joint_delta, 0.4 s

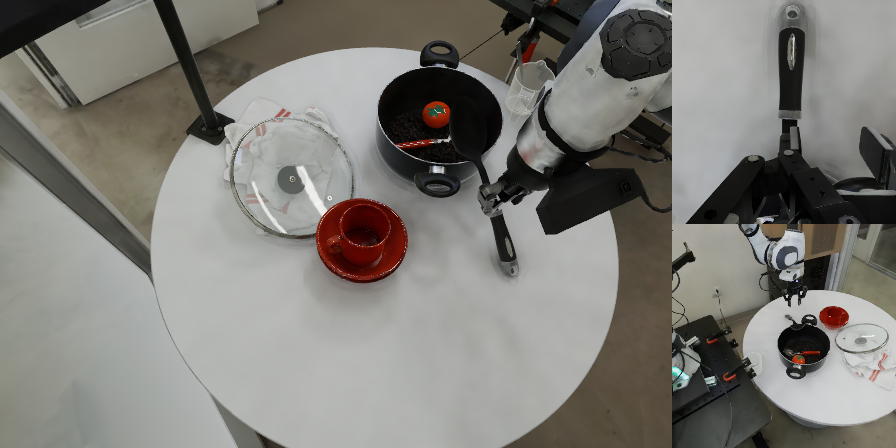R joints 18 40 -7 -113 2 150 121, 583 101 147, -4 -7 -100, 94 -34 -1, 47. Camera 1010 170 758, -30 -33 -90, -73 68 -1

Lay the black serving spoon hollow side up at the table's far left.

R559539476504486513574501
